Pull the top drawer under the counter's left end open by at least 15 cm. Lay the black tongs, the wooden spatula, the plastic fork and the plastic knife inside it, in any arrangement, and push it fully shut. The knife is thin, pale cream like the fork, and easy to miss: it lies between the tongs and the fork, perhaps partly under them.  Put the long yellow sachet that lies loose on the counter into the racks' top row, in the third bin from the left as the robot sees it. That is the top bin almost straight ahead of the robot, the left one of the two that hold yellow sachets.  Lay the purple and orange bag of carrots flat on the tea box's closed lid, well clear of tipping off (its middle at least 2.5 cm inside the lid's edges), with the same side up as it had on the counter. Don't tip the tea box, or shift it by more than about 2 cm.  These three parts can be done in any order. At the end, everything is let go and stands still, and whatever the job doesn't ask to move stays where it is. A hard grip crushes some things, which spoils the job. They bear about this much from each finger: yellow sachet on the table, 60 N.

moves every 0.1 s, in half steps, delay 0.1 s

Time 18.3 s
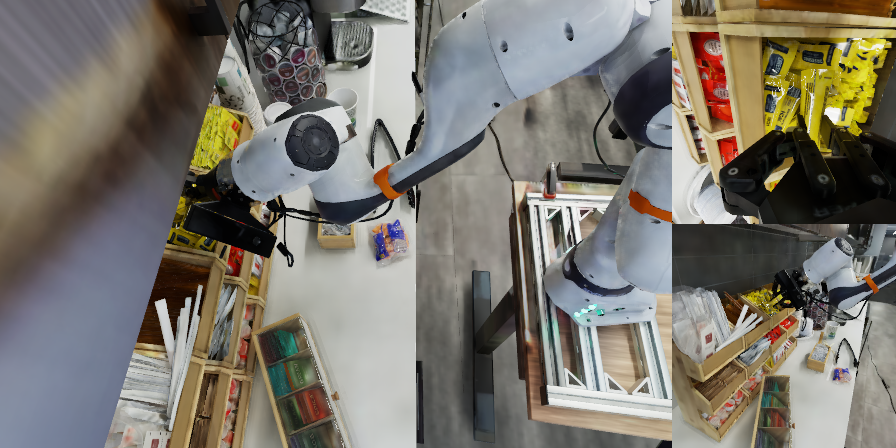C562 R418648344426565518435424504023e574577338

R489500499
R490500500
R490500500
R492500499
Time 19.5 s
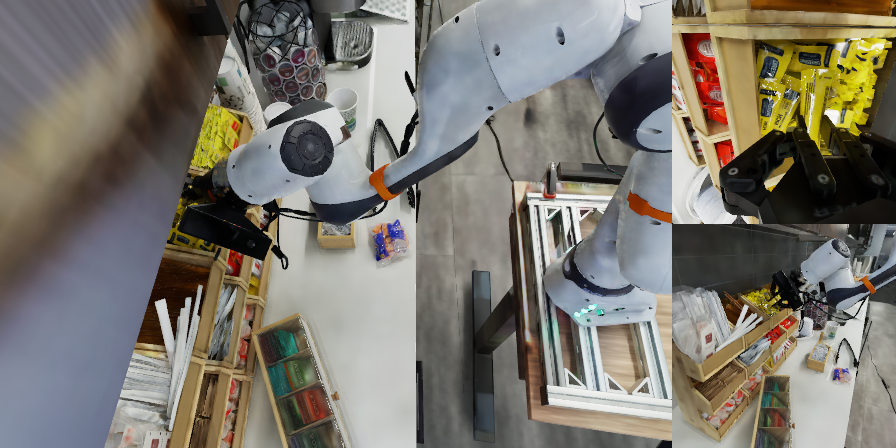C562 R416649344426564519436424505027e572577338

R502496499500500500513
R514482499500500500505
R526466497
R550456496
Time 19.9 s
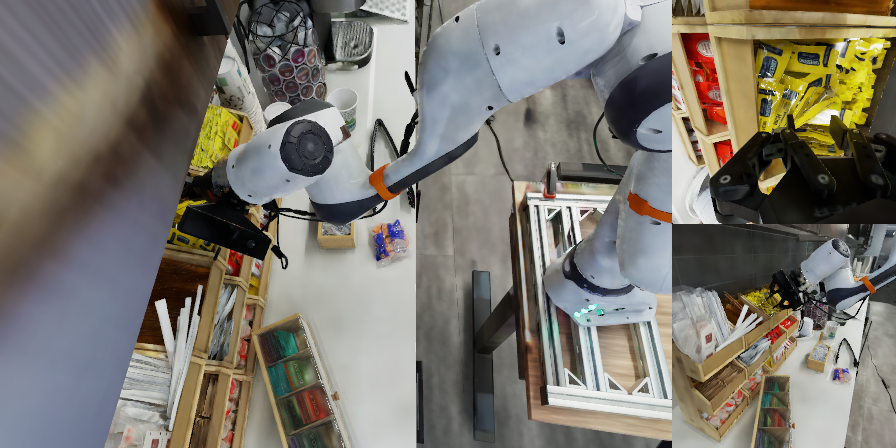C562 R416648344425564519436423505044e573577337

R573450496501500494500
R603464495501500489500
R623480497502500483500
R637494499502498480500
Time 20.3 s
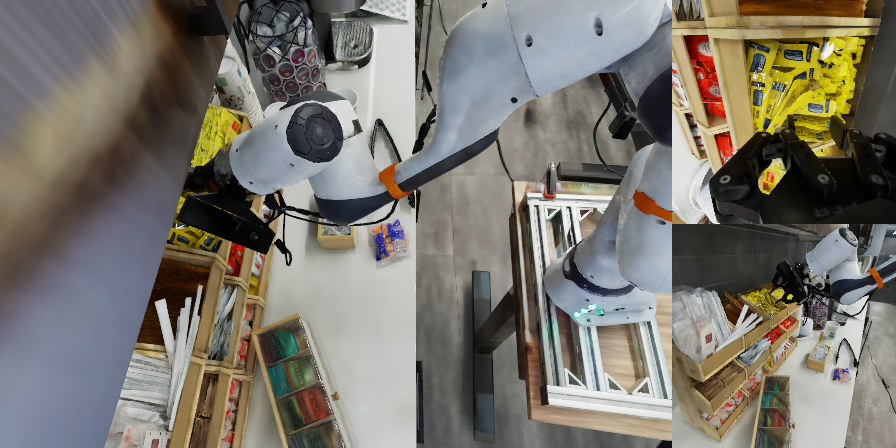C562 R421641343426564519436424507044e579574335

R612504500503498485500
R612518506502496483540
R613530510502496480540
R620538512501494479540
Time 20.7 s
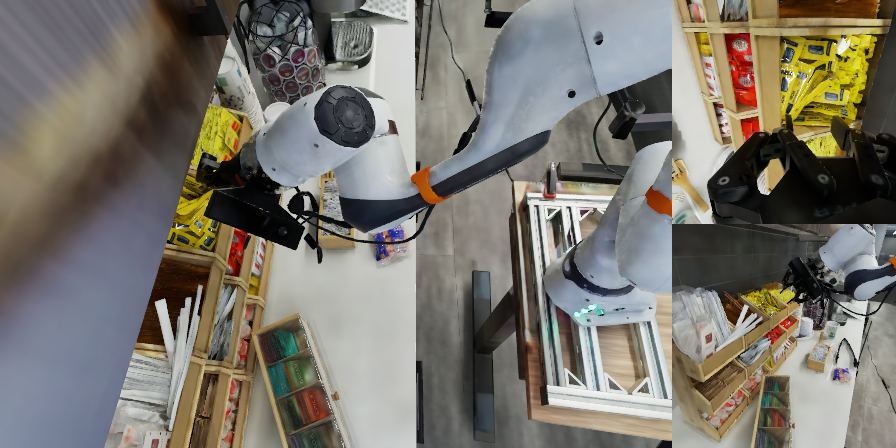C562 R434640343431570518430429507052e590570331

R596528511502494483532
R595536514502492483523
R595546517502490480514
R600558520501488479505
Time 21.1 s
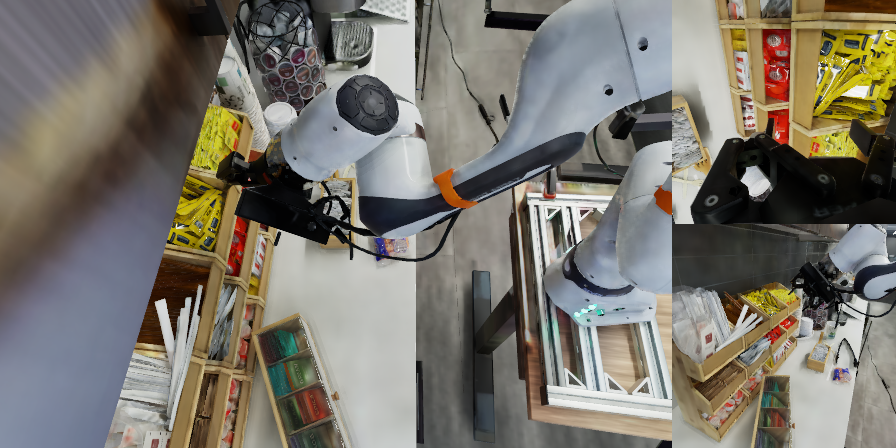C562 R445645344437576516424435505086e597568328

R581544515502490483500
R581546515500490484500
R584550515501490482500
R592558519498488478500
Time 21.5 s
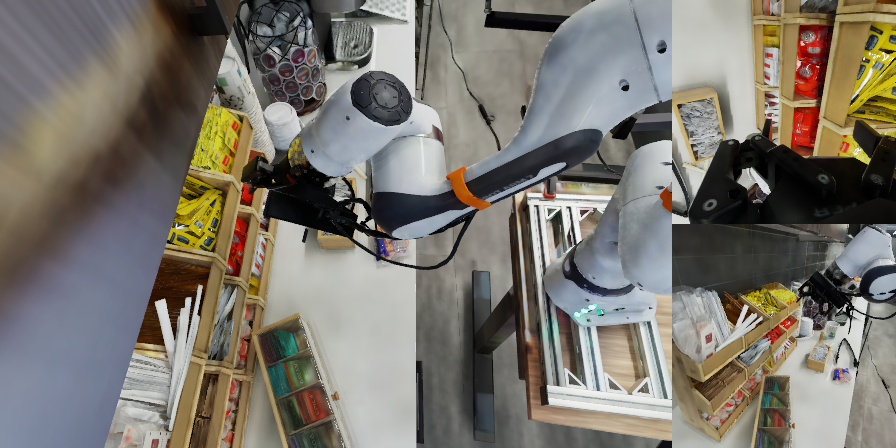C562 R455653347443581514418442502088e601568327

R575544514500490484500
R578544515500490484500
R582550514499488483500
R589558516497488480500
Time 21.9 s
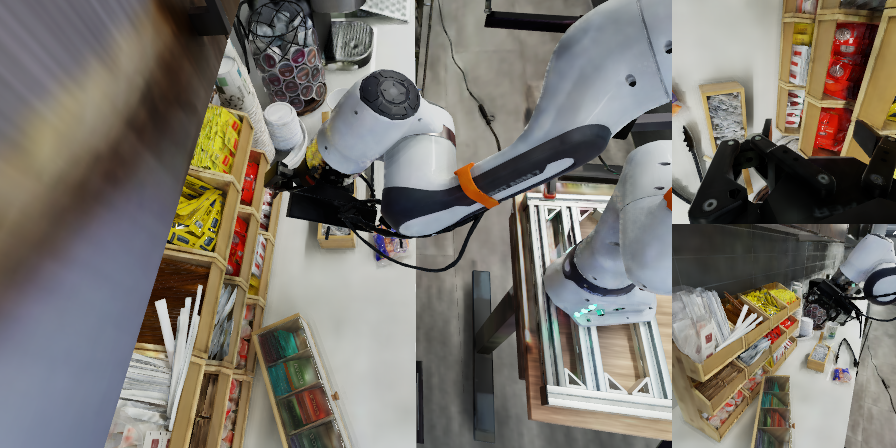C562 R463661349450586512413450499088e604567327

R574542513498490484500
R575544514499488486500
R580548513498488484500
R588556514498486481500
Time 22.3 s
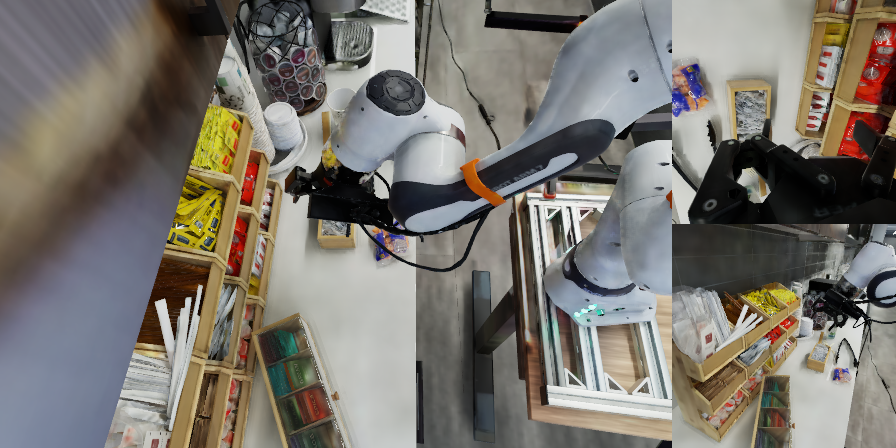C562 R472669352458590509409458496088e606567328

R573542511497490487500
R573542511496488485500
R577546510496488482500
R587554513495486481500
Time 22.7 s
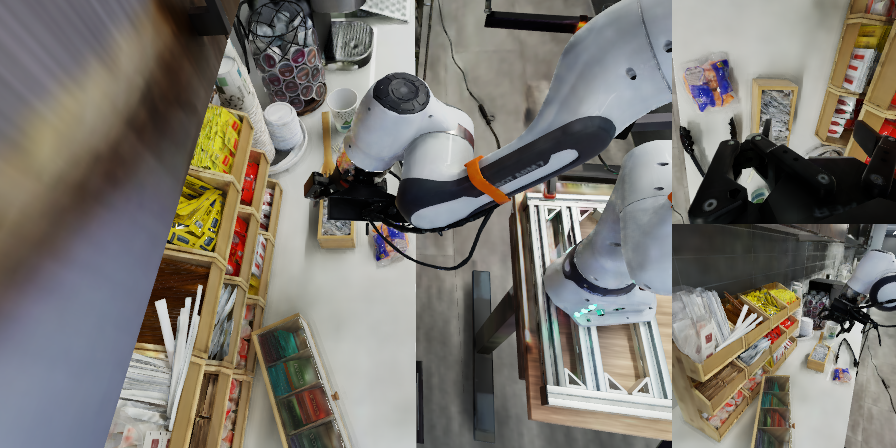C562 R481677354466594507406467492088e607567329

R571540510497490487500
R571544510497490487500
R573550508496488485500
R581558512495486481500
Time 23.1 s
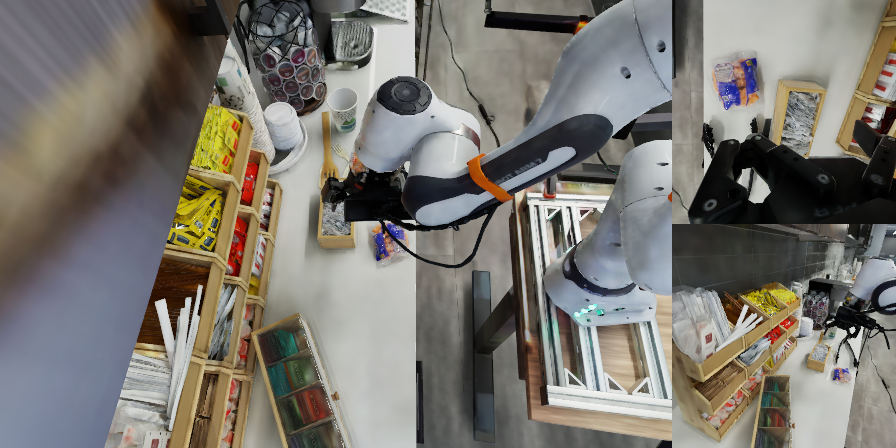C562 R489684357474597505404475489088e607567329

R566544512496488485500
R559554510496488485500
R555566508495488484500
R555578508495488481500
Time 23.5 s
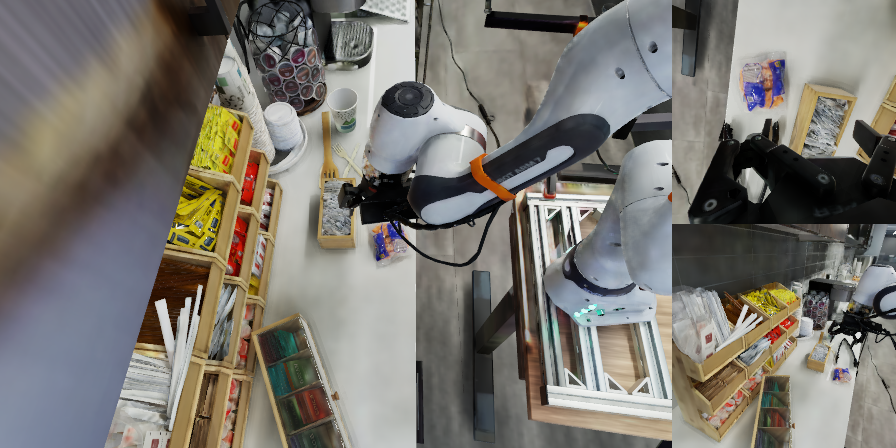C562 R498692358482598503403483485088e607567330

R545566508496490485500
R535564508496490485500
R526558507497490487500
R522554508498490488500
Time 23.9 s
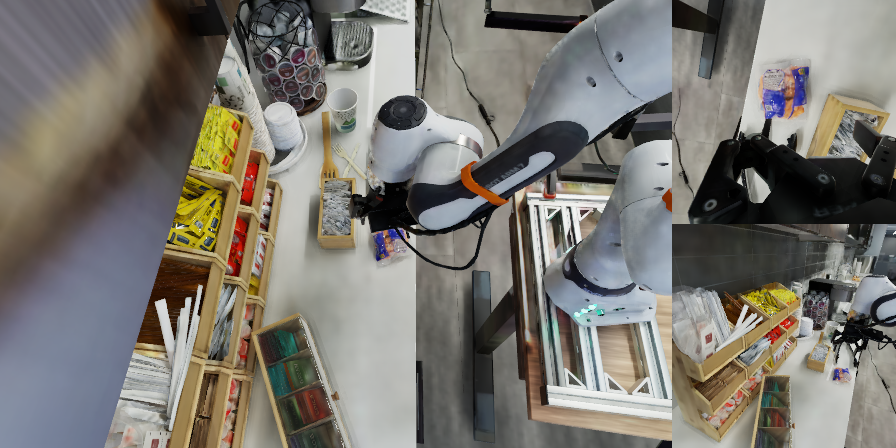C562 R504701358491600501402491481088e601568332

R517548509500492490500
R512538511499492493500
R506530513499492496500
R503524513500492497500
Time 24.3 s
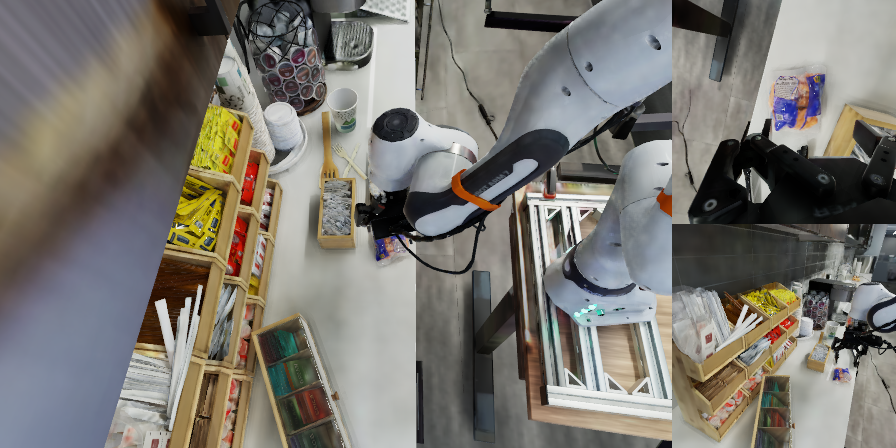C562 R506708358497600500402497479088e596568333

R501522514500494497500
R501522514500494497500
R501522514500494497500
R501522514499494498500
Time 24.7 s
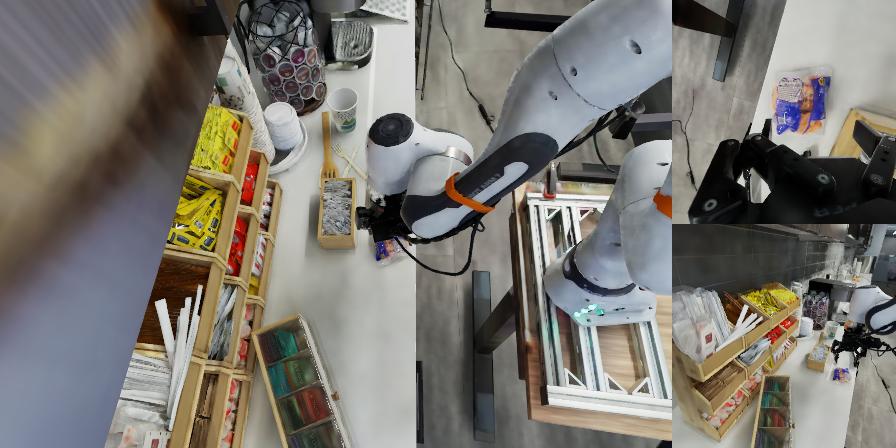C562 R507711358499600500402499478088e594569334

R500516513
R500510513
R500506513
R500502513
